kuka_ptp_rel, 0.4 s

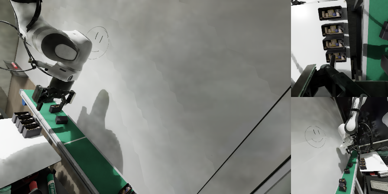R joints 9 -7 -3 -153 2 140 100, 384 56 157, -10 4 -99, 99 -9 -10, 77. Camera 92 -425 511, 91 34 -23, 41 -79 45

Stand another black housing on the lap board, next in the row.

PTP_REL {A1 5.57, A2 16.51, A3 4.74, A4 19.39, A5 -20.16, A6 -17.18, A7 27.92}
GRIP(76.5)
